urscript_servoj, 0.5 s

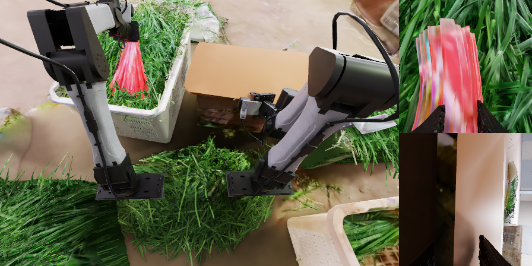R joints -20 105 13 63 -33 -95, 339 -239 307, 87 25 -42, 45 -7 89, 30. L joints 6 132 110 -23 4 4, 614 259 392, 70 -1 -71, -1 -100 1, 24. Camera -83 -8 840, 44 -2 -90, -2 -100 0
servoj([-0.3539, 1.8254, 0.2228, 1.1009, -0.5731, -1.6598]) # right
rq_move(173) # right
servoj([0.1020, 2.2992, 1.9139, -0.4071, 0.0748, 0.0690]) # left
rq_move(190) # left

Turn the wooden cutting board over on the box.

servoj([-0.3533, 1.8263, 0.2109, 0.9951, -0.4744, -1.6672]) # right
rq_move(182) # right
rq_move(255) # left
